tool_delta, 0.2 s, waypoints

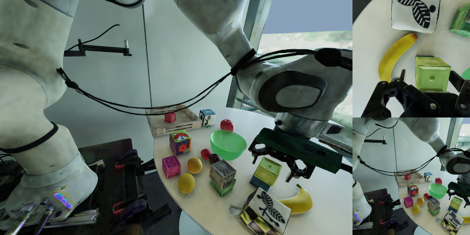R 312 344 273, 0 100 0, -71 0 70, 88. Camera 428, 1 48 88, 100 -2 0

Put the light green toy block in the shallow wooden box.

R502504502500500503496
